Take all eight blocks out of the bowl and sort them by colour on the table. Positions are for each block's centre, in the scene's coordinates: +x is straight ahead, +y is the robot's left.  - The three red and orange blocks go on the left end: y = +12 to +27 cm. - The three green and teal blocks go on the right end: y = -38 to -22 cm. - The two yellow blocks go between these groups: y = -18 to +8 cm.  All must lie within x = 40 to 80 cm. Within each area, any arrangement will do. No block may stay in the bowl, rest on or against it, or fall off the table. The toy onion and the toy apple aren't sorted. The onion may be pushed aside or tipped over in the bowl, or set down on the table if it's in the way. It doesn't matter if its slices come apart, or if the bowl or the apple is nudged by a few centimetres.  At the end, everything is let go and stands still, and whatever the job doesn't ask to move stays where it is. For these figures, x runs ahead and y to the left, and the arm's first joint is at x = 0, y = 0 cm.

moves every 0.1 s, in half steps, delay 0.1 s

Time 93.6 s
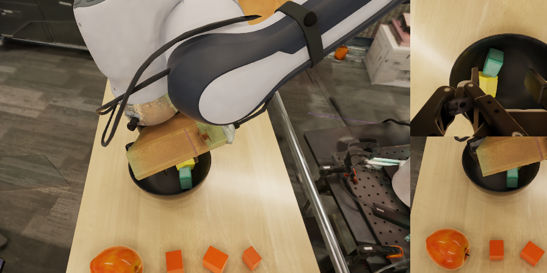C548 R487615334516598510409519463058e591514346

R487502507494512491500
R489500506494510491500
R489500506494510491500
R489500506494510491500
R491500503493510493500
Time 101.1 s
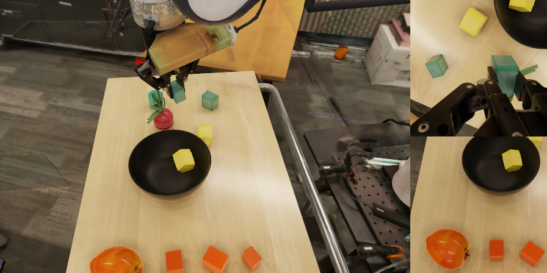C548 R484601371506599512417511446024e598509354

hold
hold
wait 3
R498494521500496503490
R497486545501490504490
R498490569501484507490
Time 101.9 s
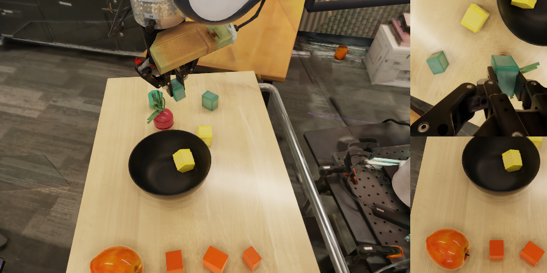C548 R483600373505599514418511445024e598509355

R500498585500480508490
R502510591500478508490
R502518591500476508490
R502528585500476508490
R500534579499476510490
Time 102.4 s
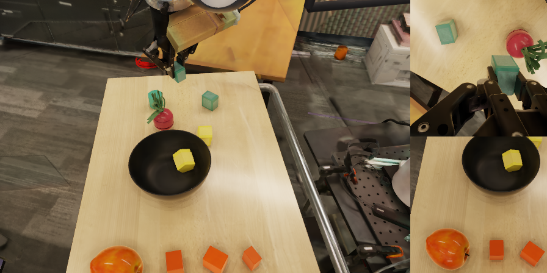C548 R483600389497599515425508434024e600508357

R498546569499474510490
R498556564497474511490
R497570551496476510490
R496580541496476510490
R491590528496476510490
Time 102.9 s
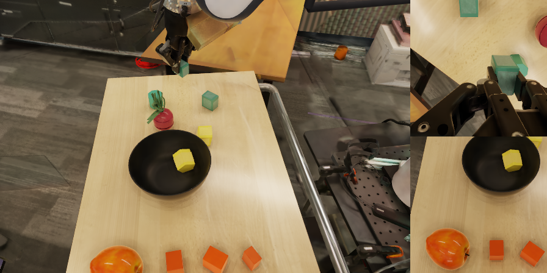C548 R483609403489598516437506423024e600508361

R489596520496478510490
R487596510494480508490
R487594504494482508490
R487582499494486508490
R487570496494490506490
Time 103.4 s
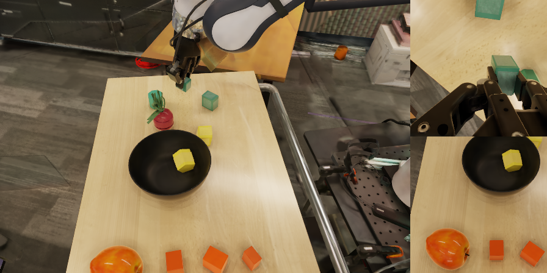C548 R484625407481597515449503414024e597511364

R487552496493494504490
R487540496494498503490
R486530497494500503490
R486526497494502503490
R487520499494502503516
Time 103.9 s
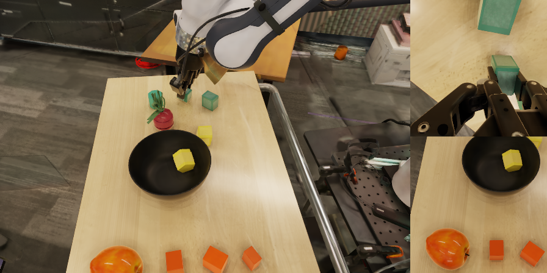C548 R484633407480597514453503412024e594513365

R487514499494502503516
R487512499494502503516
R487510499493502501509
R492482497493502501500
R494452497
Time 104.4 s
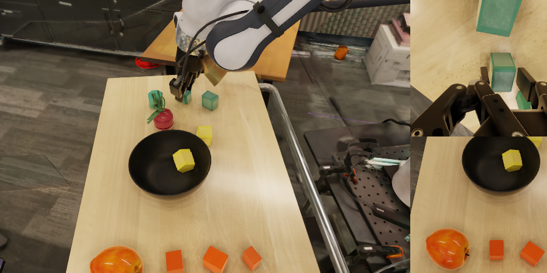C548 R483633407479597513453502412040e594513365

R497412497500492494506
R504378493501482487506
R510360482504474482511
R513354473506468480506
R514376458507468479510
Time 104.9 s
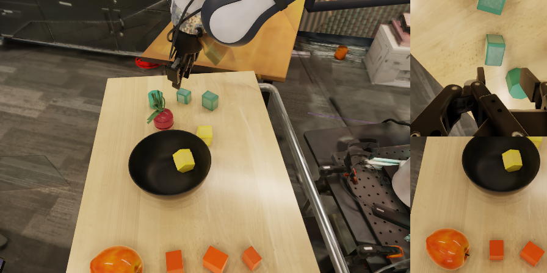C548 R483618406481597512461503408050e599510364

R514402446510470479505
R512436432510472479509
R509460421510472479505
R506484415510472479508
R505496417511472477500
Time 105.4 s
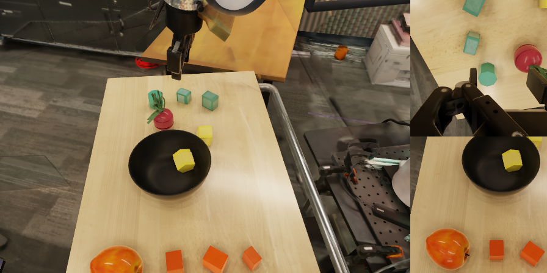C548 R484604393488599512480510402063e604506360

R505506419511472477500
R502510422513472479500
R498516424511472480500
R495518424511472480500
R493520425511472480500
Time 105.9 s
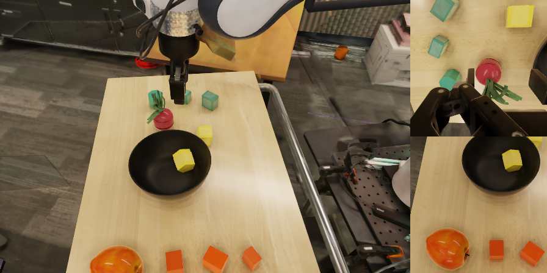C548 R486606375496599515500515401067e603507356

R492520426511474480500
R491520425511474480500
R491518425511476480500
R489510452510484485500
R489508458511486486500
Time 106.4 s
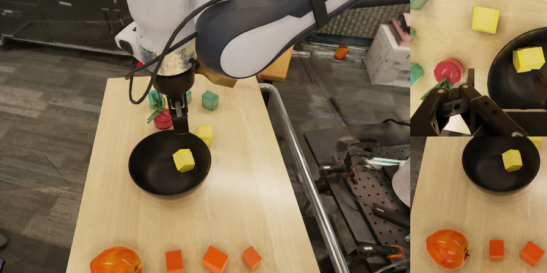C548 R486611358502598518519518403067e599509353

R489506463510486487500
R489506463511486489500
R489504474509490492500
R490502479509494492500
R492500483509494492500
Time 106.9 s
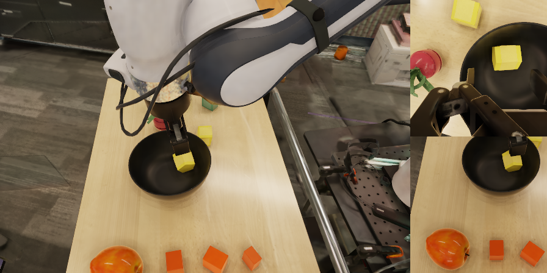C548 R485614350505598521529519406066e595511350

R492498486509496492500
R492498486509496494500
R490498487509496494500
R492498489509496494500
R492496489509496494500
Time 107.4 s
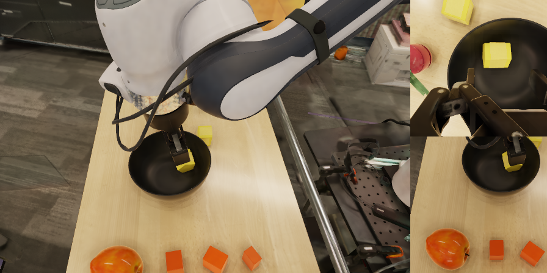C548 R485615345506597522533519407066e594512349

R492496489509498494500
R493494496509498494500
R493494501507500496500
R491492506507502496500
R491492508507502496500
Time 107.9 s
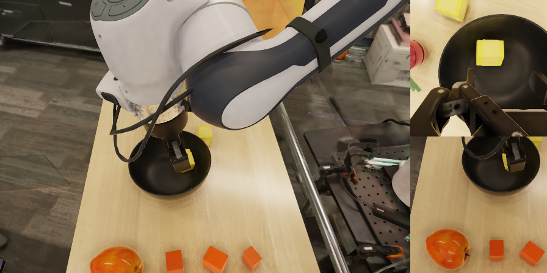C548 R485616343507597523535519408066e592512348

R491492508507502496500
R493492507507502496500
R493494504506502497500
R494496503
R496500501
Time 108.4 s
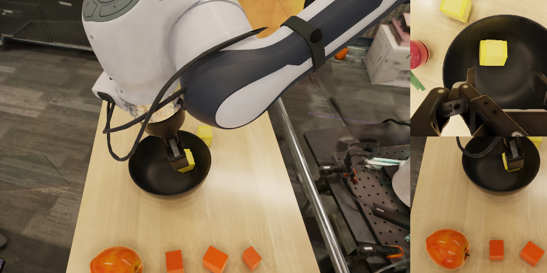C548 R485615344509596525535520409066e591513348

hold
hold
hold
hold
hold
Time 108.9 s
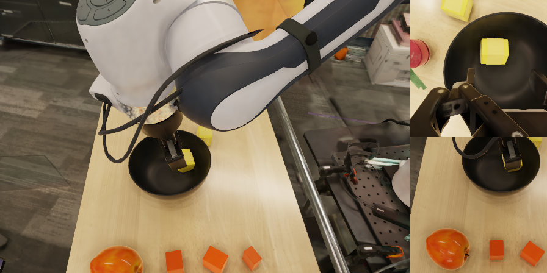C548 R484615344509596526535521409066e590514348

hold
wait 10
R506522506500500500491
R506544511500500500491
R507556513500500500493
R503562514
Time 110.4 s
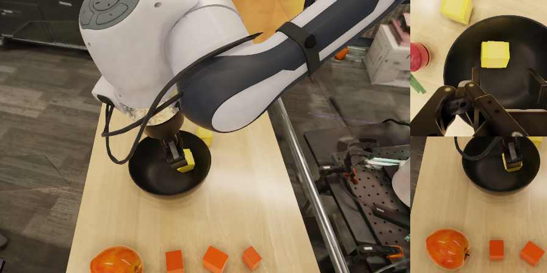C548 R485617345510596526534521408057e590514348

R499554510
R496544507
R494530503
R493520501
R492516500
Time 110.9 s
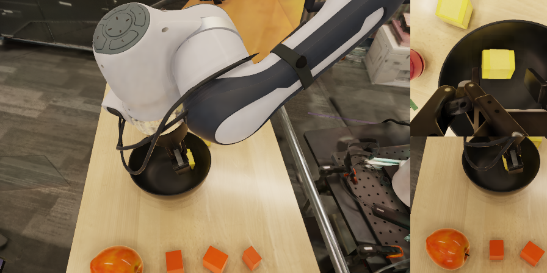C548 R486624347511596526535521409057e589515348

R492514500
R492514500
R494512500
R497518503
R499522507
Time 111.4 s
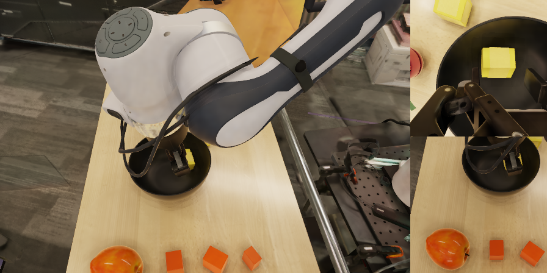C548 R486625346509596526534521409057e589515349

R500524508
R501524507
R501522507
R503522506
R501518504
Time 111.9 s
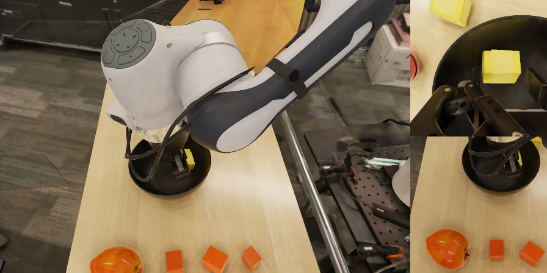C548 R486630348509596526534521409057e587516349

R501514504
R500510503499500501460
R500506503499500501460
R500502503500500500460
R500498503500500500460
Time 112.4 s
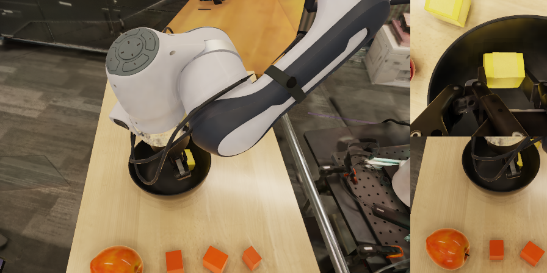C548 R486633348509596525534521408042e587517349

R500498503500500500460
R500498503500500500460
R500482497500500500460
R499466493
R497434486
